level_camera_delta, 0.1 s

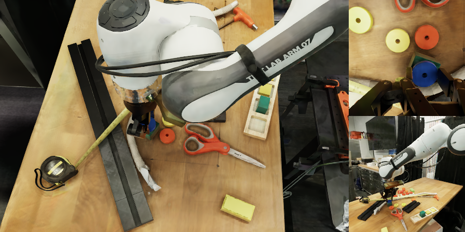R -70 638 299, 1 100 0, -26 1 -97, 35. Camera 685, -1 90 44, 100 1 0

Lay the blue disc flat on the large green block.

R500502500500500501465
